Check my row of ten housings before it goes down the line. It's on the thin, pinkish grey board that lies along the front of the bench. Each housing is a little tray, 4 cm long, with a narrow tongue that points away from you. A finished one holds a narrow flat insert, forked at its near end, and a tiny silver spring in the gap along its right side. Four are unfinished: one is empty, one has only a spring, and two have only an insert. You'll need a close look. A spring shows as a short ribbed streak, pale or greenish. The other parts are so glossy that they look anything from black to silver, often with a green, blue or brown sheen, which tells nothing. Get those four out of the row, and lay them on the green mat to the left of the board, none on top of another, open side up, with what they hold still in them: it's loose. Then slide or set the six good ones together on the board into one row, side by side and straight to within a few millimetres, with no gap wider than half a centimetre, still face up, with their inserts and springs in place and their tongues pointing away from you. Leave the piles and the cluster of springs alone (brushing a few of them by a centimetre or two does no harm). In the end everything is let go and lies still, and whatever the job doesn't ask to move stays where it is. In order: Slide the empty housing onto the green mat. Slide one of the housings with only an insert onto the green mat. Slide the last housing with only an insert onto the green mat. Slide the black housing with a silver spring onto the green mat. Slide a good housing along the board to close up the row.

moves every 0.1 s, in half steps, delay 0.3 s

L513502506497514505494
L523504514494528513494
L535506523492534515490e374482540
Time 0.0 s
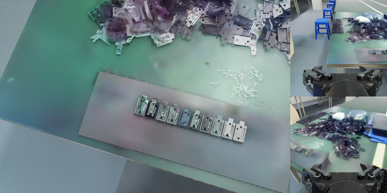C574 R579636248482558580598501521103e568590100 L413634253525556579596499471104e420602109

L542508526492534515493e372480552
L550514530492534515490
L553514533492534515493
L558516536492534513490
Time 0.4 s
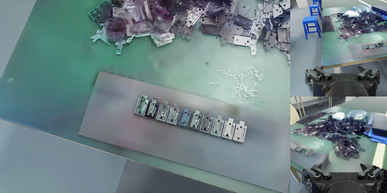C574 R579636248482558580598501521103e568590100 L418634256534562571588505453096e404600115

L558518538492534513493e394480609
L540512525494522508500e428476576
L536516526497518509494
L550522530495524510494
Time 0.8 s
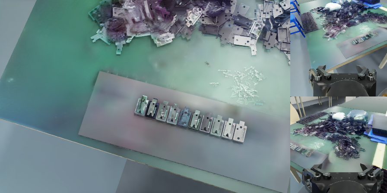C574 R579636248482558580598501521103e568590100 L430637263543569558573510433085e382598131

L543516528495522510500e421434607
L537520530495520510493e436436615
L548528533494524513494
L540522533495522512500
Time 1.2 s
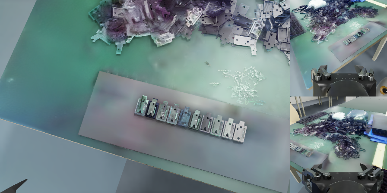C574 R579636248482558580598501521103e568590100 L439640269547574548561512422078e367590151

L539522536497520509493
L547528535495524510494
L541524535495522510500e504480610
L542522539497522511493e515486606
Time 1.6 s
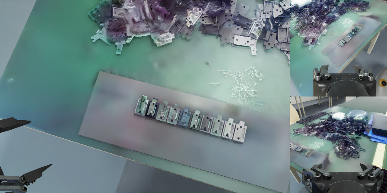C574 R579636248482558580598501521103e568590100 L449645274548579537547513413072e358581174

L546528540495524512494
L545526534495520510500
L539528536495520510493
L543534535495526512494e552524584
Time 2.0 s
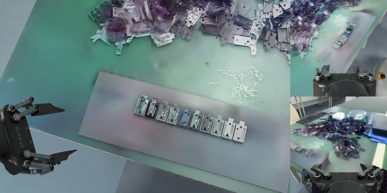C574 R579636248482558580598501521103e568590100 L458651280548584526530512405064e360579195

L539528531496520508500e547522569
L537530530495520510500
L533532531494524513500
L533522525494520508500
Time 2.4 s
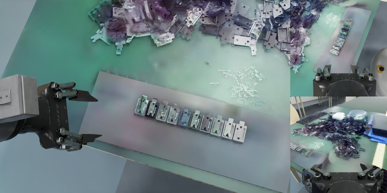C574 R579636248482558580598501521103e568590100 L468657286545588515513510401057e369583213

L519522526497516509500
L519524519497518509500
L522518516496518508500
L511516515496512508500
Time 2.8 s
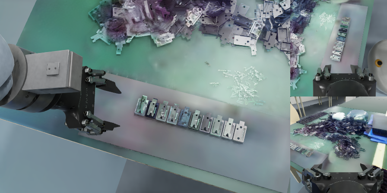C574 R579636248482558580598501521103e568590100 L475662291541591505497507400057e379584226

L506510511497506505500
L506508506497508503500
L506508506497510505500
L507508508497510505500
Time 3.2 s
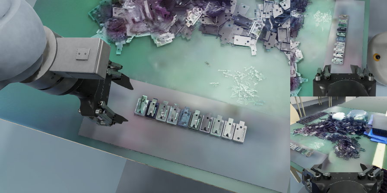C574 R579636248482558580598501521103e568590100 L479665294536593499486504401057e386583234

L507506508497510505500
L505508509497510505500
L509508508499510504500
L504506505499506504500e514482519
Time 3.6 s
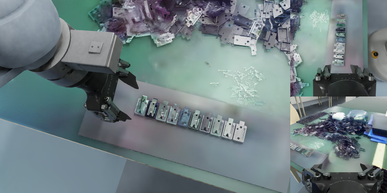C574 R579636248482558580598501521103e568590100 L480667295533594494479501402057e390583238

Le506484511
L499498504
hold
hold
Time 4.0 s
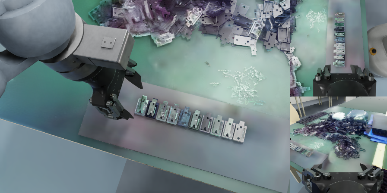C574 R579636248482558580598501521103e568590100 L481668296530595491474500403057e394581241

hold
L514500498
L525500494
L548502487
L562502482
L557502482
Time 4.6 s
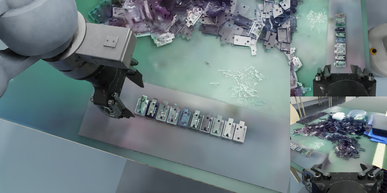C574 R579636248482558580598501521103e568590100 L483668296530595492474500403057e395581242

L543504484
L536506488
L534506489
L527506491
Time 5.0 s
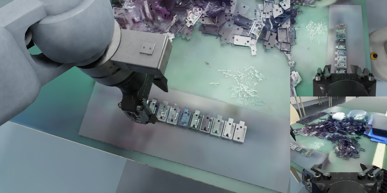C574 R579636248482558580598501521103e568590100 L494668293530595492474500403057e400582245

L519506494
L517506493e509494508
L509504495e504492507
L504504499
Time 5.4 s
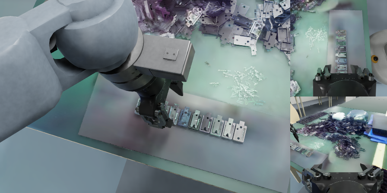C574 R579636248482558580598501521103e568590100 L500668292530595492474500404057e404583246

L506506500
L508510498
L507512496
L505512496
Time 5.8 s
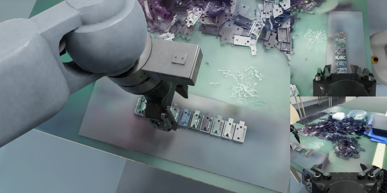C574 R579636248482558580598501521103e568590100 L502669291530595492474500404057e406583247

L503508497
L499506498
L499504498
L499504498
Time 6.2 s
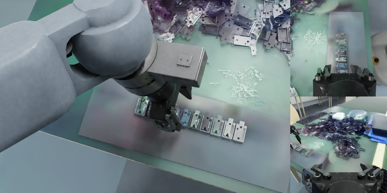C574 R579636248482558580598501521103e568590100 L503671291530595492474500404057e407583247

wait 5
L499506498
L499512498
L499510498
L500508500
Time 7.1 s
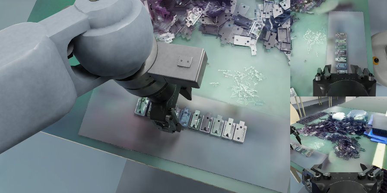C574 R579636248482558580598501521103e568590100 L503671290530595492474500403057e407584247

L500508500
L500510500
L498510501
L498510501
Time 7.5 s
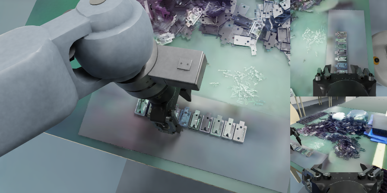C574 R579636248482558580598501521103e568590100 L503673290530595492474500403057e407585247

L498506501
L497506499
L497506499
L497506499
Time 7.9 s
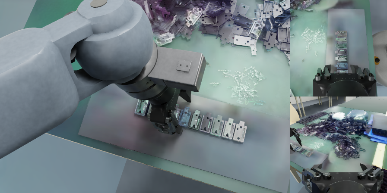C574 R579636248482558580598501521103e568590100 L503675290530595492474500404057e408585247

L497506499
L497506499
L497506499
L497506499
L497506499500500500487
L497506499500500500487
L496506499500500500479
L496506499500500500485
L496504499500500500491
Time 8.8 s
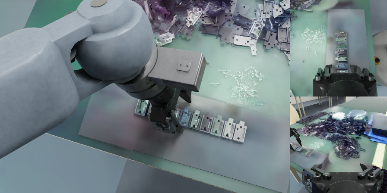C574 R579636248482558580598501521103e568590100 L504674290531595492473500404051e408585247

L496502499
L496498499
L496492499
L496486499501498502506
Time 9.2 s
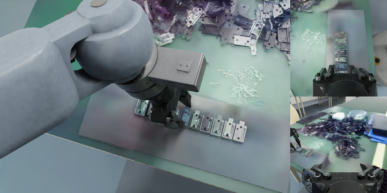C574 R579636248482558580598501521103e568590100 L504674290531595492473500404037e407585247

L498482501
L499484503
L497492503
L496496501
L498496501
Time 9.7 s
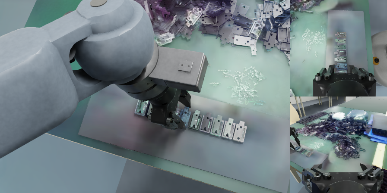C574 R579636248482558580598501521103e568590100 L504673290530595492474500403037e407585247

L498496501
L498496501
hold
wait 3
L498500492
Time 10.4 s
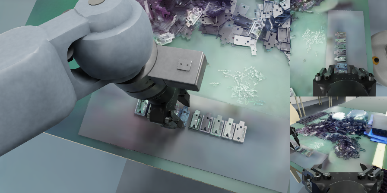C574 R579636248482558580598501521103e568590100 L503672290530595492474500403037e406584247

L495500483
L490500461
L487502445
L464504453
L442502470
L445502486
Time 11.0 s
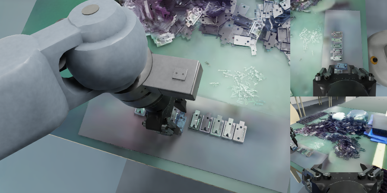C574 R579636248482558580598501521103e568590100 L501671286530595492475500403037e403584245

L449502499
L445500511
L430502523
L430502525
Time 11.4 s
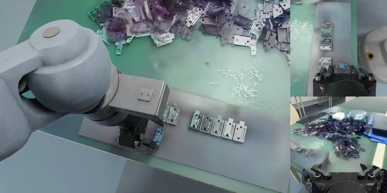C574 R579636248482558580598501521103e568590100 L491672281530595492474500403037e393583239

L430500525
L430500525
L431500526
L431500526
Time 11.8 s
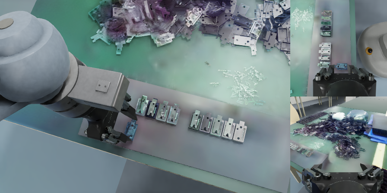C574 R579636248482558580598501521103e568590100 L478672284530595492474500404037e386580236

L428502525
L428500525
L428500525
L431500526
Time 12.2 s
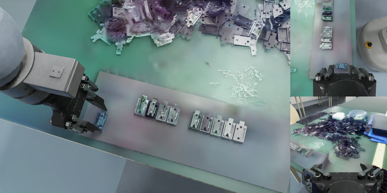C574 R579636248482558580598501521103e568590100 L464672289530595492473500404037e381577232

L428502525
L428502525
L434500523
L457500518
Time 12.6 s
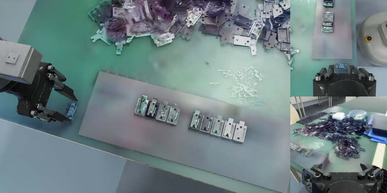C574 R579636248482558580598501521103e568590100 L450672294530595492473500404037e377575229

L466502513
L468504510
L466504511
L472504511
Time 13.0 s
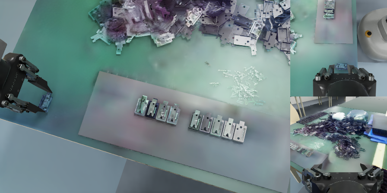C574 R579636248482558580598501521103e568590100 L439672298530595492474500404037e375574228

L480504509
L482502508
L489502504
L492504502
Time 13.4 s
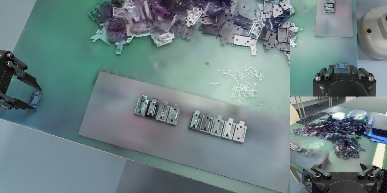C574 R579636248482558580598501521103e568590100 L433673299530595492474500404037e374573228

L496510501
L494512502e505492509
L496514501e505492509
L496512501
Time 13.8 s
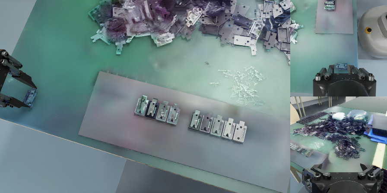C574 R579636248482558580598501521103e568590100 L431673300530595492474500403037e374573228

L501506502499502498518
L502504499499502498518
L502504499498500501514
L503504497
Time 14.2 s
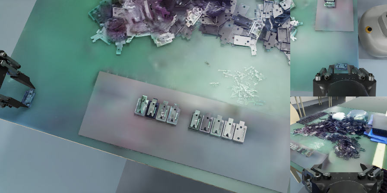C574 R579636248482558580598501521103e568590100 L430675301530595492474500403039e375572228

L504504499
hold
hold
hold
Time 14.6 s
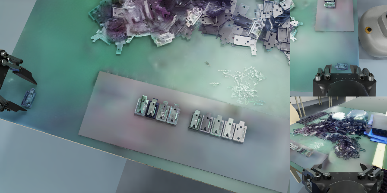C574 R579636248482558580598501521103e568590100 L430675301530595492474500403054e375572229

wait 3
L500488500
L500478500
L524470496
L548470491
L570478488
L576488488
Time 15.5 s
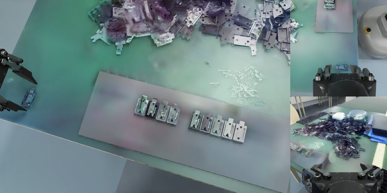C574 R579636248482558580598501521103e568590100 L431673300530595491474499403054e375572229

L578494488
L576496488
L576498488
L575498486
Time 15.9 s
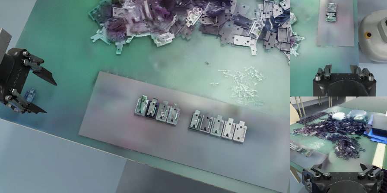C574 R579636248482558580598501521103e568590100 L443670298530595491474499403054e377572231

L548498491
L547500489
L558500490
L579500485
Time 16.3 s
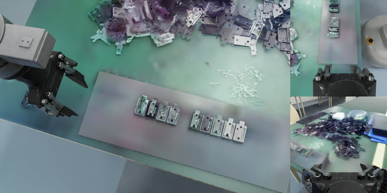C574 R579636248482558580598501521103e568590100 L457669296530595491474500404054e381573235

L549500489
L545502490
L558502490
L577500484
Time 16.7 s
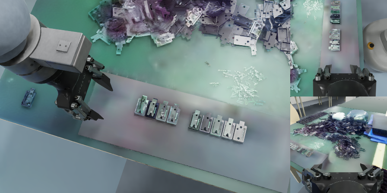C574 R579636248482558580598501521103e568590100 L469669295530595491474500404054e386575238

L546500487
L545502490
L558502490
L575502484
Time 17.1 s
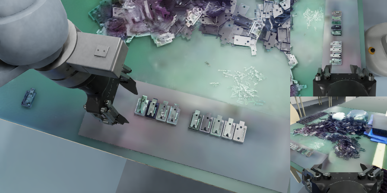C574 R579636248482558580598501521103e568590100 L480668293530595491474500404054e392577242

L543502490
L543502490
L556502491
L577500484
